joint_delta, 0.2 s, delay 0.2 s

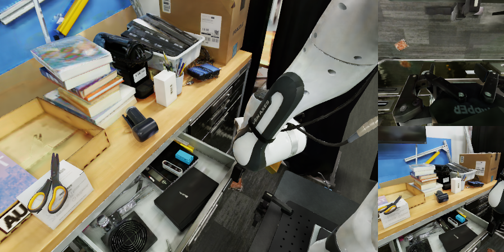R joints -7 6 -9 -165 14 174 -32, 335 -110 251, 3 1 -100, -3 100 1, 84. Camera 200 377 935, 43 -58 -69, -80 -60 0

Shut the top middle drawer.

R436579606600606537436500
